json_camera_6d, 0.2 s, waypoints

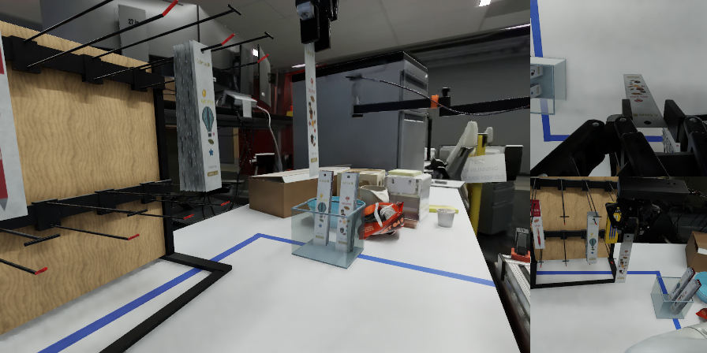R 65 -178 340, 6 99 12, -54 14 -83, 33. Camera 267, -2 -99 -13
{"arm": {"position": [0.065, -0.178, 0.340], "rotation": [0.839, 0.013, -0.543, -0.540, 0.135, -0.831], "gripper": 0.033}}

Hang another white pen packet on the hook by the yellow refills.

{"arm": {"position": [0.033, -0.175, 0.309], "rotation": [0.884, 0.038, -0.465, -0.466, 0.127, -0.876], "gripper": 0.000}}
